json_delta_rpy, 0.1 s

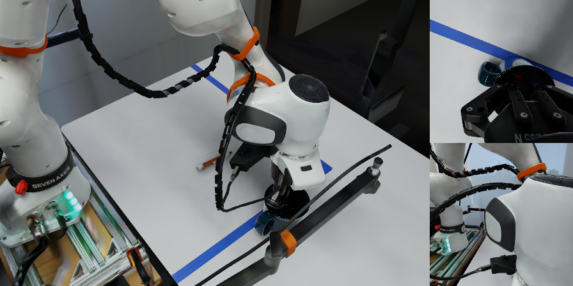R 389 -338 72, -1 2 -100, 94 35 0, 18. Camera -35 -633 804, 42 54 -73, 78 -62 0

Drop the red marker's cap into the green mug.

{"arm": {"position": {"x": -0.5, "y": -0.2, "z": 0.2}, "grip": 0.37}}
